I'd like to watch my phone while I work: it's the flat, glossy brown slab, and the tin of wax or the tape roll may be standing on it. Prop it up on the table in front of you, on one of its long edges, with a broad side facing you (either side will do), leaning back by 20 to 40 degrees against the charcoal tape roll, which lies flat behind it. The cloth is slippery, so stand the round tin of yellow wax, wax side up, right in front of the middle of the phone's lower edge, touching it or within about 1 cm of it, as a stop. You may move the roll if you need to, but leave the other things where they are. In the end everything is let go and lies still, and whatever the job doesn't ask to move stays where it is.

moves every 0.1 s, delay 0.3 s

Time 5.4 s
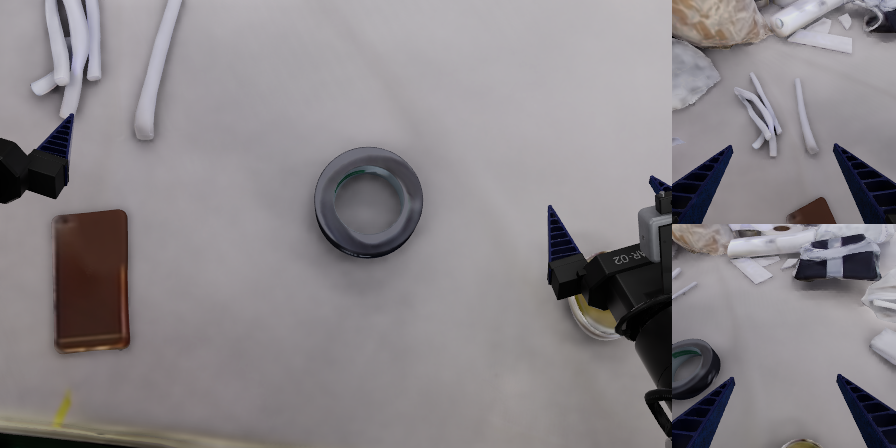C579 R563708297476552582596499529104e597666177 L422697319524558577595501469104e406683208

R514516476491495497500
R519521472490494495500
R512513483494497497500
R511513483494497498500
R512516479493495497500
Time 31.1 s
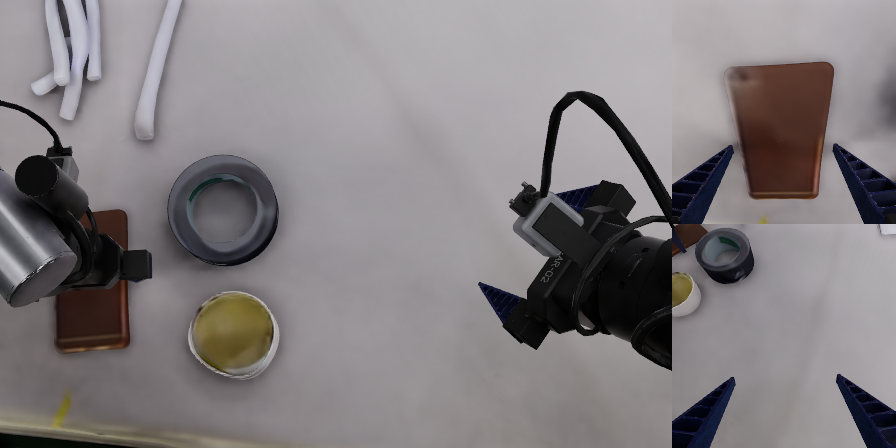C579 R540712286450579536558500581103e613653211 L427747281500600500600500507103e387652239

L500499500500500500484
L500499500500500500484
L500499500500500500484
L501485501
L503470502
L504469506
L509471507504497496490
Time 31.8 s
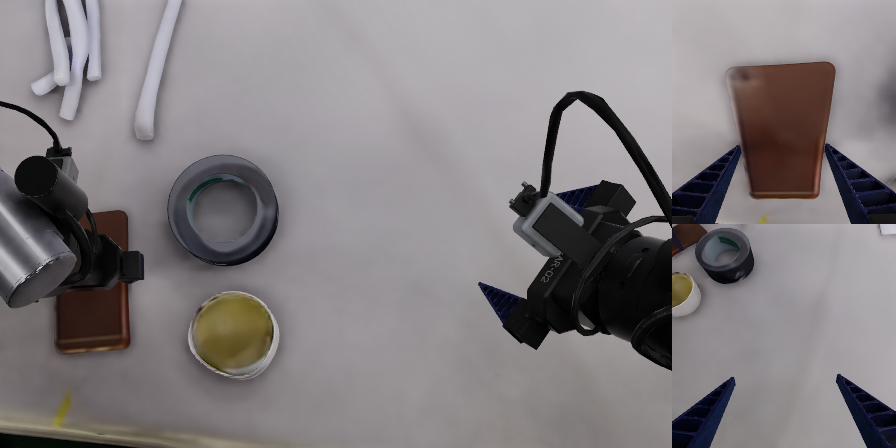C579 R540712286450579536558500581103e613653211 L427745279499600499600501507087e386650239

L513469507506492493490
L511473506506493494490
L516477507506493494490
L522476510506491493490
L520479509505493493490
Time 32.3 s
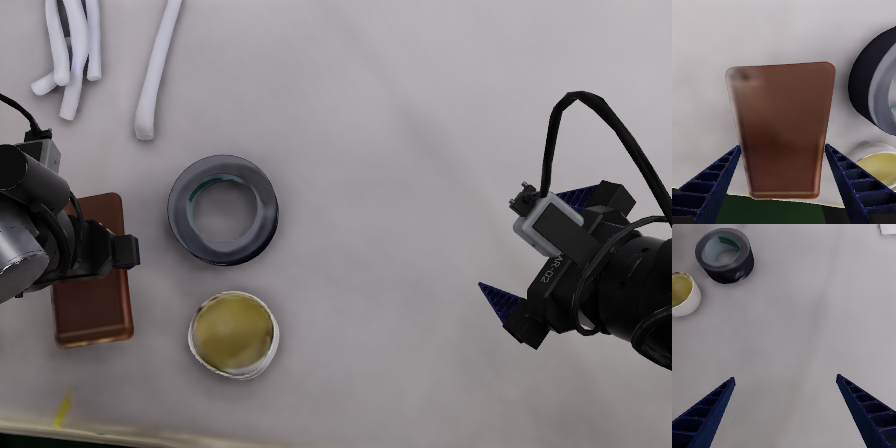C579 R540712286450579536558500581103e613653211 L431730282505600505599494514087e383644238

L522483511506492493490e500505496
L527485513507490492490e502510497
L522489509505493494490
L520492509506493493490
L525492511507490491490
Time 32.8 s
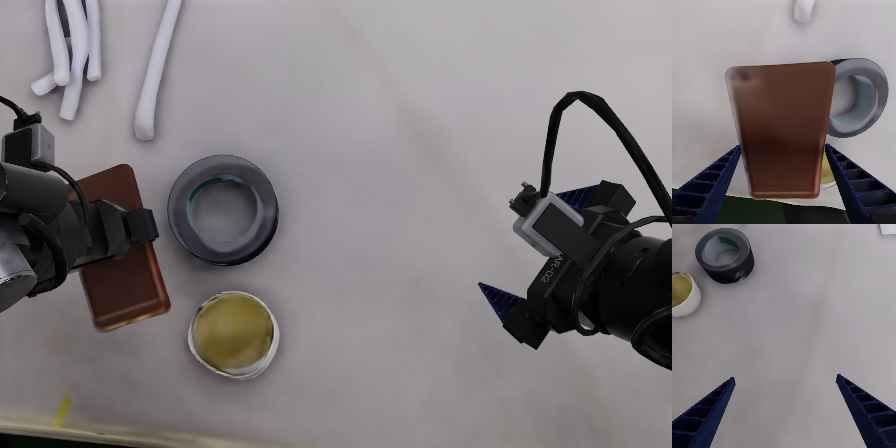C579 R540712286450579536558500581103e613653211 L441720287515597516594481528087e381642236

R487495505498500501460 L525494509507490491490
R473490509496498502460 L520496508507491492490
R471488512498497502460 L515498506505492493490
R472489512498497502461 L514498505505492493490
R469489512497497502473 L513498506506491493490
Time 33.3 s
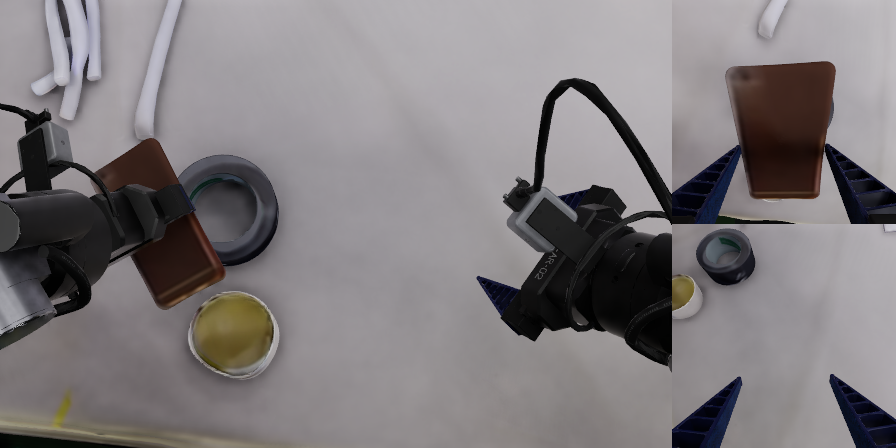C579 R537711287449579534558503581080e612654214 L452716292524592531584464540087e382647234

R471489512497497502488 L512498504505493493490
R471490511497497502500 L512498504505492493490
R469490512496497502500 L512499505507490492490e506522482
R475491509497497502500 L510500502505493493490e505519484
R477493509497497502500 L508500501505492493490
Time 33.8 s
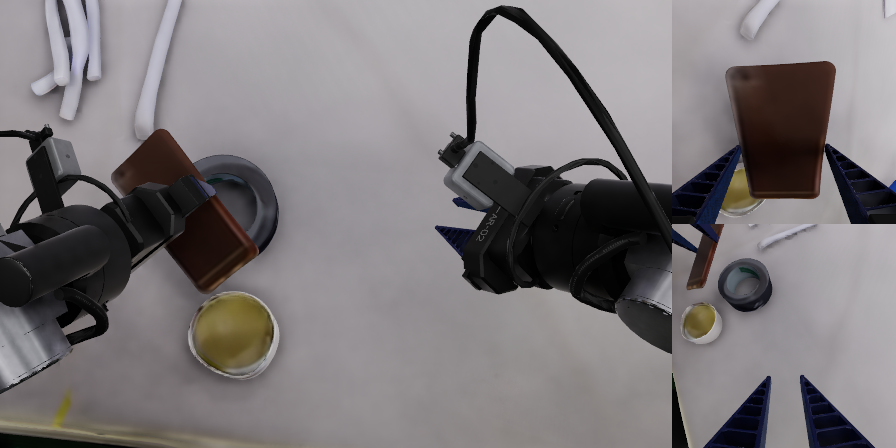C579 R522706293445579527554509584031e604659230 L459716295529585543572451549087e383653229

R473494508495497502500 L509498506508489491490
R471493509495496503500 L511500502507488489490
R475494508495496503500 L509500502507488490490
R479496507495496503500 L508499502508488490490
R480497506496496503500 L507500501508488489490
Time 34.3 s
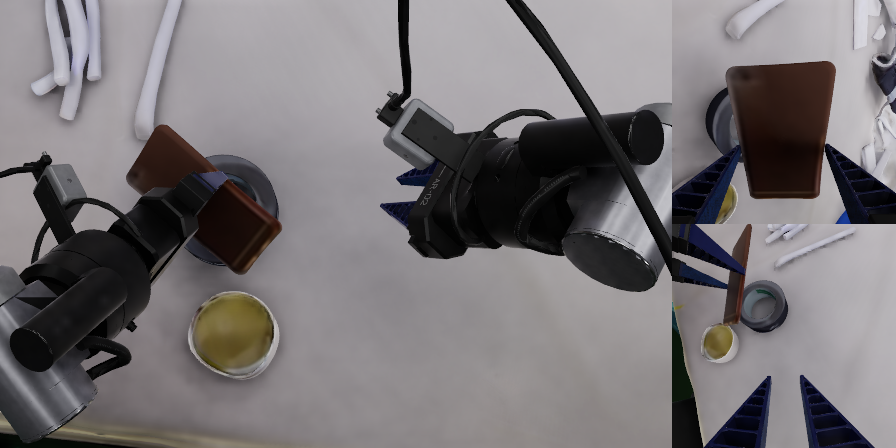C579 R508702297440578517549518585031e594661244 L463715298532574559555435553087e386663219

R483499504495497502500 L506501500507488490490
R485499503495496502500 L504502500507487490490
R487500503495496503500 L505501500507488490490
R488501503495496503500 L504503499506488490490
R490501502495496503500 L502502499504493494490e526510474
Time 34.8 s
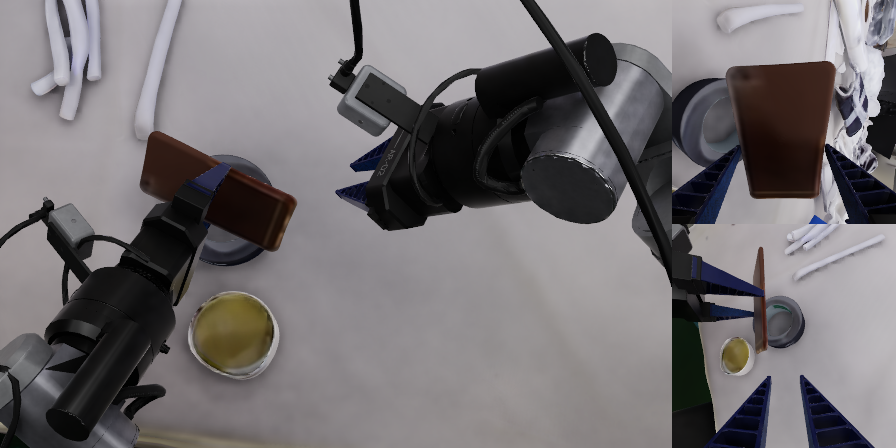C579 R498701300435576506542529586031e585661252 L467714300529559576529419551087e396675202

R491501501495497503500 L501503497e512503488
R495501501497498501500
R495500501497498501500
R494500500496497502500
R496501500497497502500
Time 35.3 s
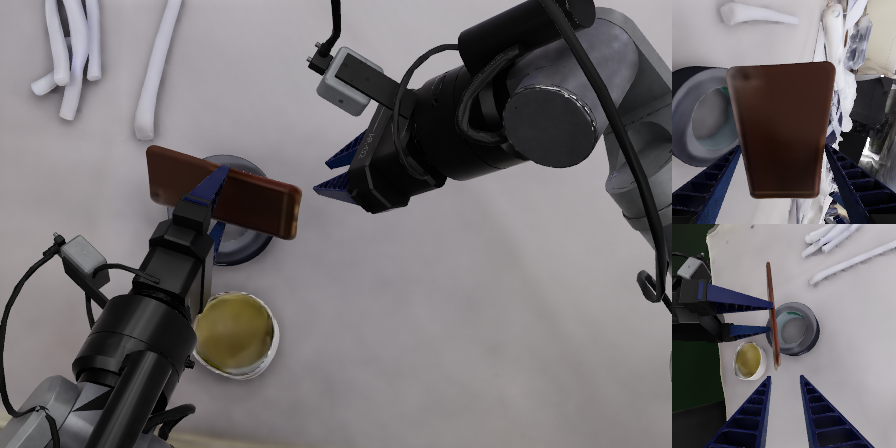C579 R493702300431573495535538586031e579660256 L468715299524550583514413548087e408681189

R497501500497497502500
R496502500496497503500
R495502500495497503500
R496501500495496503500
R498499501498498502500
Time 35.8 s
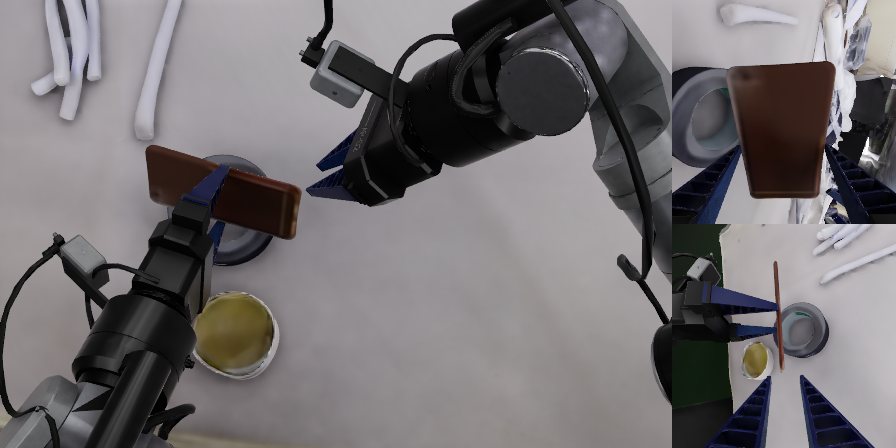C579 R491702300429569487529545585031e575660258 L468715300524550583514413548087e408681189

R500499502
hold
hold
hold
R492506499500500500492
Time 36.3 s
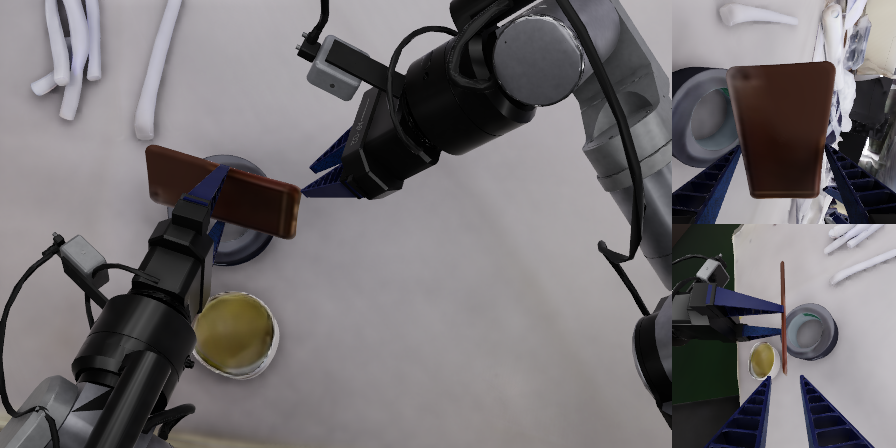C579 R490703300428566481524550583031e571659260 L468715300524550583514413548087e408681189

R486512496500500500492
R485514494500499500495
R493508496
R494506497
R493507498
R492508497
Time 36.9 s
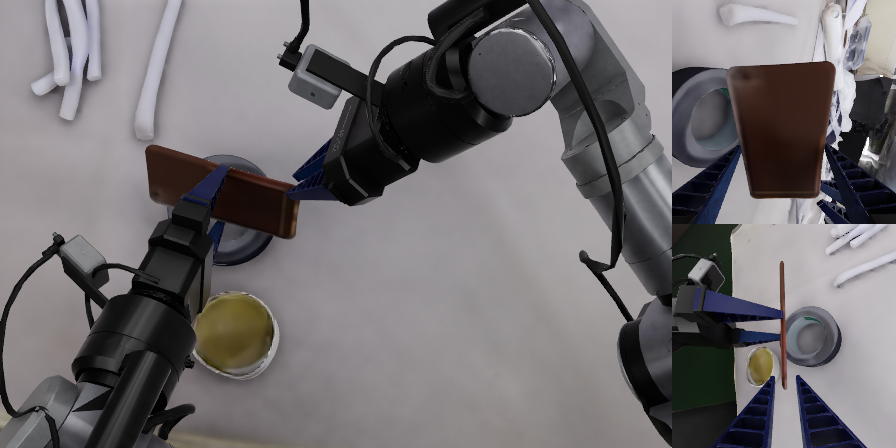C579 R485706299427566481524550583023e569661260 L468715300524550583514413548087e408681189

R494507497
R494506497
R494506498
R494506498
R496505498
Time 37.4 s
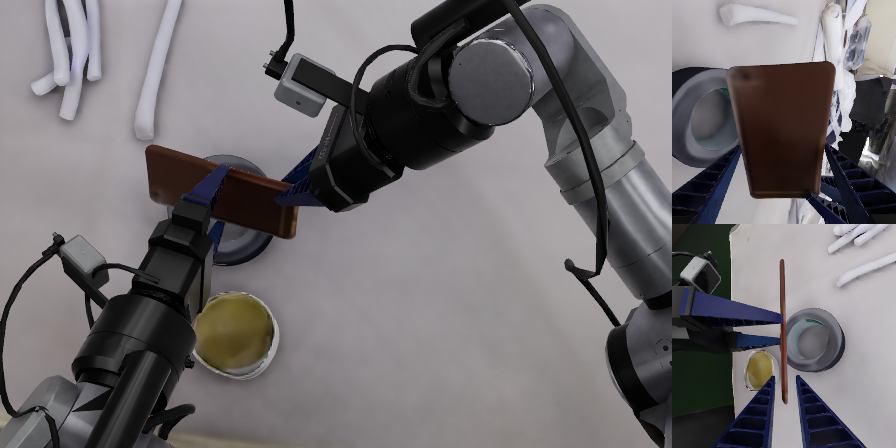C579 R482709298427566481524550583023e567662259 L468715300524550583514413548087e408681189

R498502498499500500478
R499501499500500500478
R499501499500500500491
R500501500500500499493
R500501500500500499493
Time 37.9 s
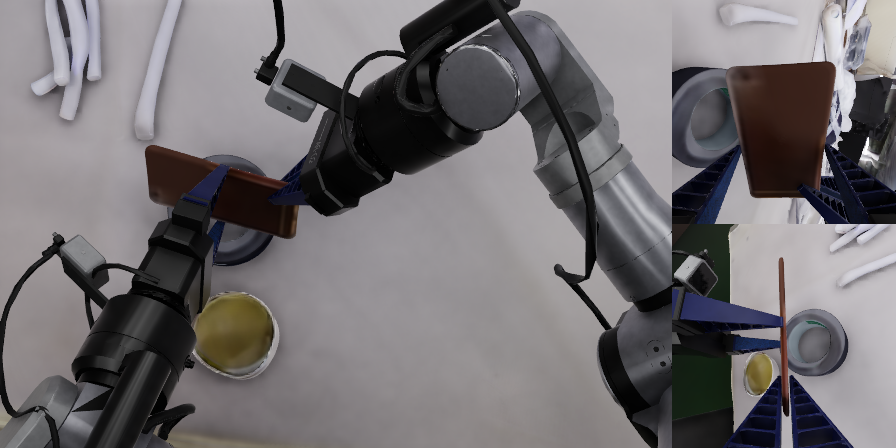C579 R480711297427566481524550583008e566663259 L468715300524550583514413548087e408681189

R500501500500500500493
hold
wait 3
L500500500500500500518
L500500500500500500518
L500500500500500500513
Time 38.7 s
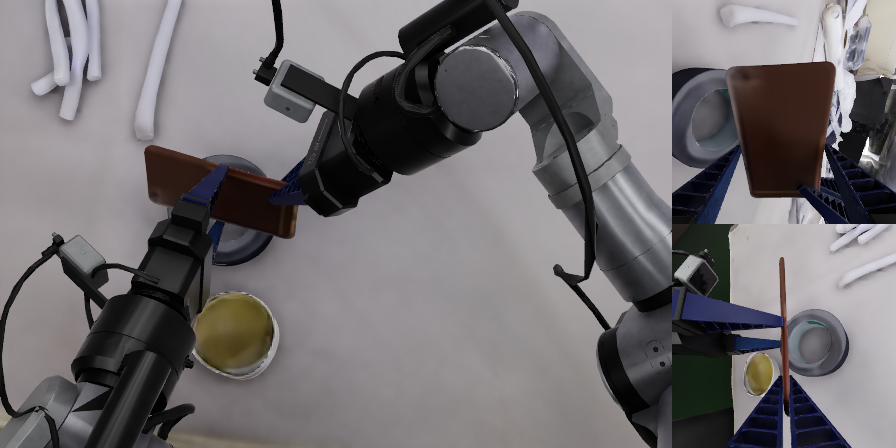C579 R480711297427566481524550583008e566663259 L468715300524550583514413548087e408681189

R499498500
R499498500
hold
hold
L492493490
